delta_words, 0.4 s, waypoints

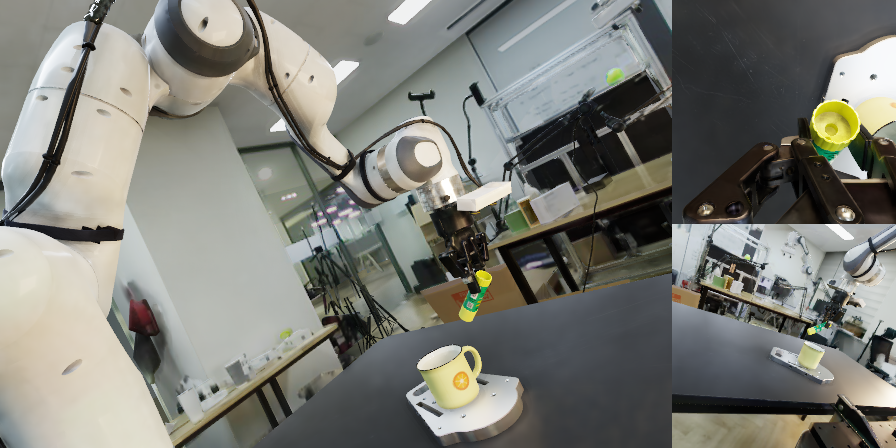R 224 184 787, -7 100 5, -80 -2 -60, 29. Camera 378, 3 -6 100, 90 44 0

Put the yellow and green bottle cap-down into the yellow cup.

R left 93 up 54 near 9 tipnear 25 cw 2 tipright 20 close 29
